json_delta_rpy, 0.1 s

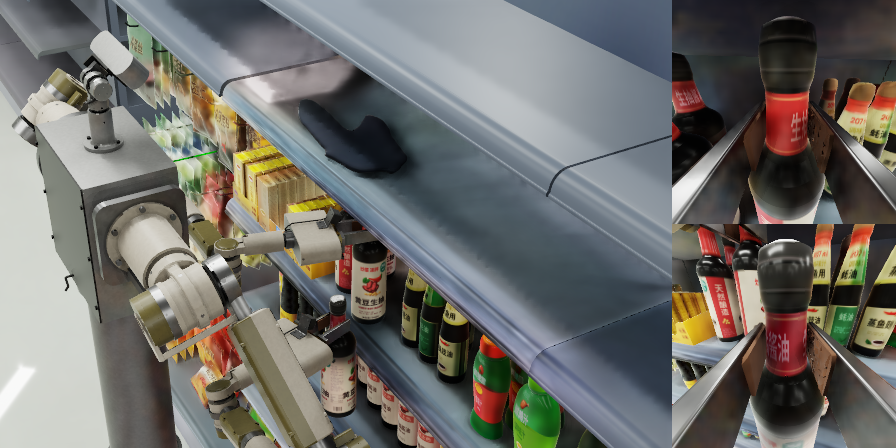R 381 -149 93, 97 25 -1, 25 -97 1, 33. L 512 -56 222, 97 -24 -2, -24 -97 0, 33. Camera -428 -1586 1343, 42 74 -53, 87 -49 0

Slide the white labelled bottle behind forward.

{"right": {"grip": 0.00}, "left": {"position": {"x": 5.6, "y": -2.2, "z": -0.1}, "grip": 0.00}}
